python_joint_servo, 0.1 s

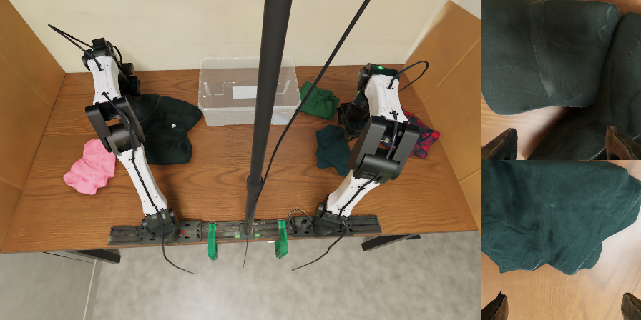R joints -18 97 85 -77 -1 67, 293 -347 156, 0 1 -100, -100 -8 0, 69. L joints 19 130 126 -70 5 16, 479 408 144, 28 2 -96, 5 -100 0, 56. Camera -190 38 893, 46 -3 -89, -4 -100 1
right.servo_j([-0.308, 1.698, 1.477, -1.341, -0.015, 1.166])
right.gripper.move(0.069)
left.servo_j([0.323, 2.262, 2.202, -1.222, 0.085, 0.280])
left.gripper.move(0.056)

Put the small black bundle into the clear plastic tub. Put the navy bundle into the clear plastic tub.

right.servo_j([-0.326, 1.701, 1.473, -1.344, -0.012, 1.236])
right.gripper.move(0.068)
left.servo_j([0.334, 2.323, 2.268, -1.223, 0.085, 0.246])
left.gripper.move(0.055)
